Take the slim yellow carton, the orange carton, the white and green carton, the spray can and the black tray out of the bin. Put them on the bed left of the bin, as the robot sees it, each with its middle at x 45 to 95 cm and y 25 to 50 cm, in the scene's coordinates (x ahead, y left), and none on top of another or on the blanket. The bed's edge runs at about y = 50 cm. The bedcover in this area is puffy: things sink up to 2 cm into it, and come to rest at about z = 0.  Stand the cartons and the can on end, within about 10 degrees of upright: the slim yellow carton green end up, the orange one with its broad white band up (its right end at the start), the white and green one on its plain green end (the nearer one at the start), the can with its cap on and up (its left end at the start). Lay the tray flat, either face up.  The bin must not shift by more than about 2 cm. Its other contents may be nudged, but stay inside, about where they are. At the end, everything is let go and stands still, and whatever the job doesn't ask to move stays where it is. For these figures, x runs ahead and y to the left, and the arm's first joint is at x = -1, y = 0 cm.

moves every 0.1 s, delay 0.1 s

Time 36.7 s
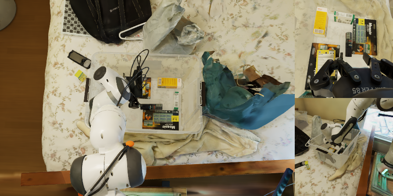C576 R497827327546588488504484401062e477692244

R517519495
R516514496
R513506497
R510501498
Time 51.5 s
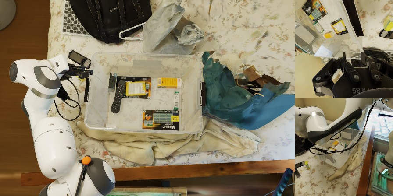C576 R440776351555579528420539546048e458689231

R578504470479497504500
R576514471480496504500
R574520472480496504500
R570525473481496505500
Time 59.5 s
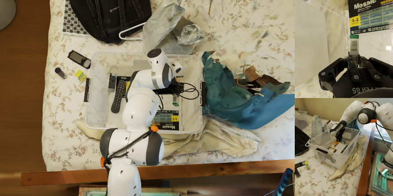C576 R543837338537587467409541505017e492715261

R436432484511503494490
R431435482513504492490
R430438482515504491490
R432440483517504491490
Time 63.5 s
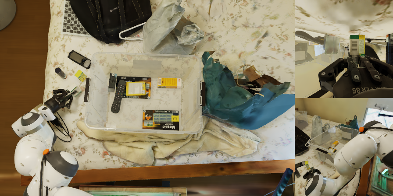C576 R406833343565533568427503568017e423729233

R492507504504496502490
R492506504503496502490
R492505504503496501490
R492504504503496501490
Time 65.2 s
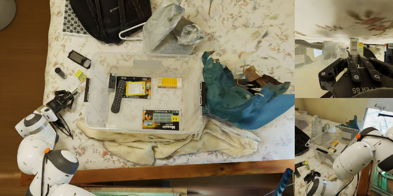C576 R405841344564532570426501567017e422736235

R497500500
R498500499
hold
hold
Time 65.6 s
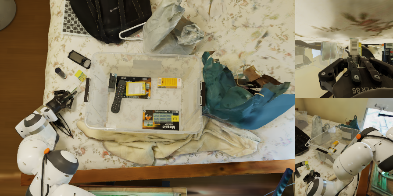C576 R404841345563532571425500566017e421736234

R501500498
R501500498
R501500498
R501499498
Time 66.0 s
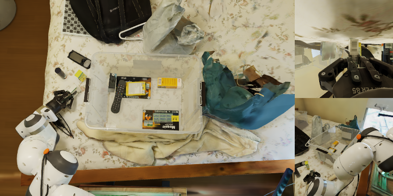C576 R404841345562531572424500565017e421736234

R501499498
R501499499499501500526
R501499499500501500526
R501499499500501500526
R501497500500501500517
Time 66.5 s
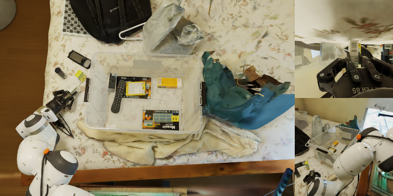C576 R404841344562532572424500565030e421736234

R500496500500501500508
R499495500
R496494495
R492492491
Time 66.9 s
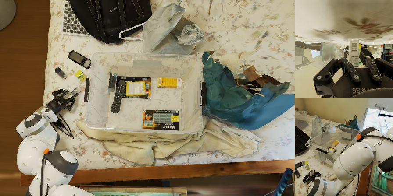C576 R404841344562532572424500565043e421736234

R486489482
R481486475
R482472473496500497500
R485459475493498495500
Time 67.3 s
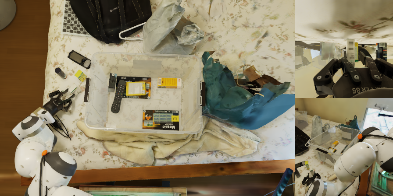C576 R399839341560533573423499564043e421733232

R497441488487495493500
R509428499482492491500
R521421510478490491500
R528421516475487491500
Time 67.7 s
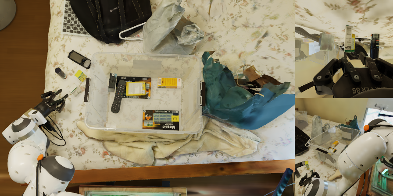C576 R395825339558536573420509559043e423722229

R534423518475485492500
R536425517476483492500
R539428515477482491521
R541431513477480491521
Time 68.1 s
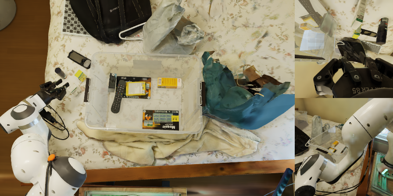C576 R403802347552548571414526545044e437702229

R547437512478479491518
R552442512478479491509
R561451511479478491500
R566459510479478492500
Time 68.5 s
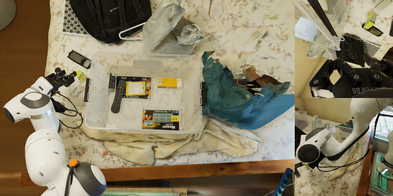C576 R416783353542558569411540520064e453688226

R572471508480478492500
R576480507481478492500
R578492506483477492500
R579501506484476491500
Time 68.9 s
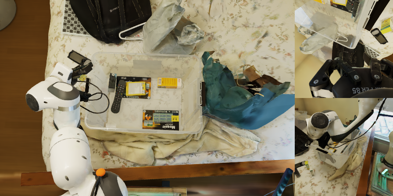C576 R437774357532568565412548493064e468680222

R578513505485476491500
R576521504485476491500
R573529503486476490500
R571534503488477490500
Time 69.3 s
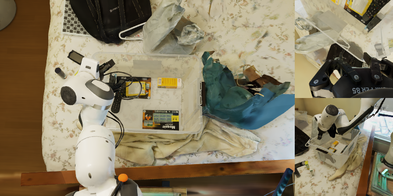C576 R461778359523576561421551466064e477678222

R568539503489477490500
R567544505489477490500
R566548505489477490500
R565550506489477489500
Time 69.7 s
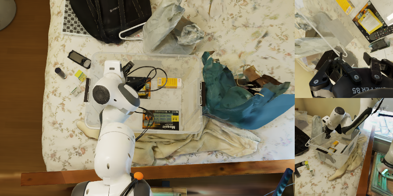C576 R482789357517581556436552444064e484679225

R565550506490477489500
R565550505490476490500
R566549506490476491500
R568548507490476491500
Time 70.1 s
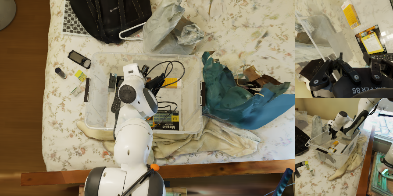C576 R501803354513586550456550426064e493683232

R569545511490476492500
R568544515490476493500
R562545517491478495500
R557546519491480496500
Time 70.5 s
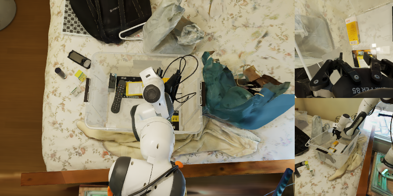C576 R520815352510589544479545413064e507689237

R543548520493485498500
R531550521494489499500
R519548521496493500500
R511545520497496500500
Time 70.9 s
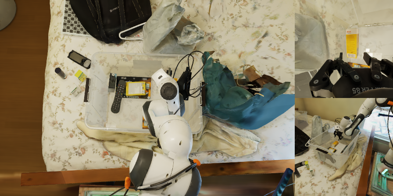C576 R532827353506592539493540408064e519698241

R509537518
R509531517
R511521515
R512514513
